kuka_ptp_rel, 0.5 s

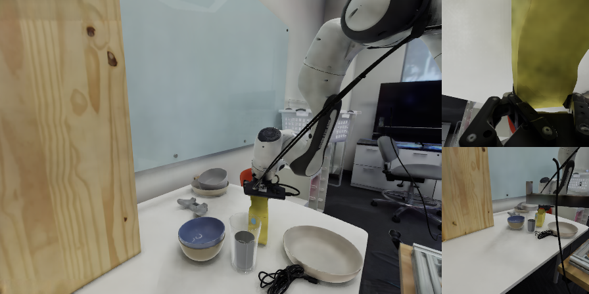R joints -1 26 -16 -128 -79 168 122, 562 -165 94, 30 -41 -86, 86 50 6, 62. Camera 185 522 463, 64 -75 -19, -76 -65 0

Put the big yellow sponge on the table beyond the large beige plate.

PTP_REL {A1 0.19, A2 -0.02, A3 -0.20, A4 0.01, A5 -0.34, A6 0.11, A7 0.39}
GRIP(86.8)
